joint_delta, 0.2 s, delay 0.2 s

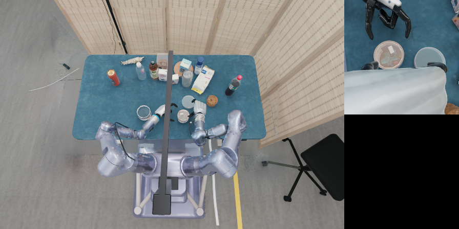R joints 53 -96 17 -120 -11 101 -40, 371 -130 112, 14 58 -80, 97 -23 0, 96, tips -15 75 134, -22 158 138, -27 79 86, -39 82 70, -56 79 65. L joints -44 -109 -13 -82 56 49 -2, 356 -21 52, -18 -91 -38, 98 -19 0, 95, tips 14 76 133, 26 158 138, 30 80 88, 41 82 68, 57 79 64. Camera -34 -14 1213, 31 1 -95, 4 -100 0

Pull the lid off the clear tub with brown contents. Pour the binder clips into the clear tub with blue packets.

R503457467502474534498505t500500500i500499500 L500500500500500500500505t500501500
